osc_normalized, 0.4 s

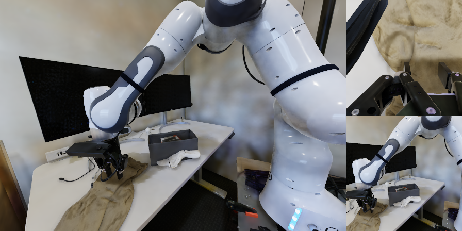R 585 179 78, -2 -1 -100, 96 27 -2, 44. Camera 184 417 407, 45 -87 -22, -89 -45 -4

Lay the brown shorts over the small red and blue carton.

[-0.001, 0.002, -0.074, 0.000, 0.000, 0.000, 0.00]
